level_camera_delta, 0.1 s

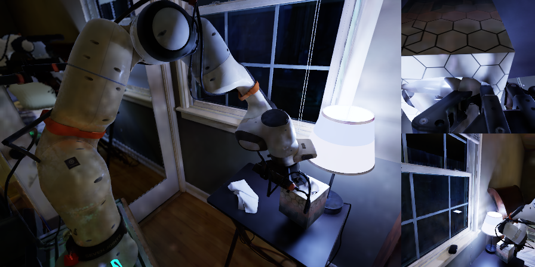R 311 534 574, 37 90 22, -54 2 84, 14. Camera 686, -3 46 89, 100 7 0

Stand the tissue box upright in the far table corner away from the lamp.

R490494502501500502486
